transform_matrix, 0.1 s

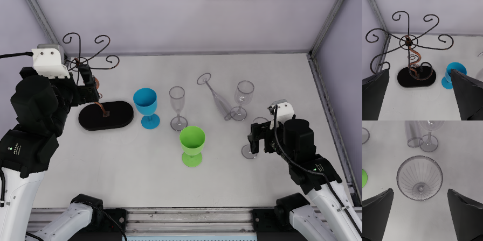R 231 -236 184, 84 25 -48, 29 -96 0, 79. L 261 288 422, 98 6 -18, 6 -100 -1, 90. Camera -184 2 958, 51 2 -86, 0 -100 -3
right matrix: 0.459 0.287 0.841 0.231 0.141 -0.958 0.249 -0.236 0.877 0.004 -0.481 0.184; gripper: 0.079
left matrix: 0.179 0.060 0.982 0.261 0.000 -0.998 0.061 0.288 0.984 -0.011 -0.179 0.422; gripper: 0.090

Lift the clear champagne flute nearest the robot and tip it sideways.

right matrix: 0.531 0.287 0.798 0.248 0.163 -0.958 0.236 -0.232 0.832 0.005 -0.555 0.177; gripper: 0.077
left matrix: 0.181 0.062 0.982 0.261 0.001 -0.998 0.063 0.288 0.984 -0.011 -0.180 0.422
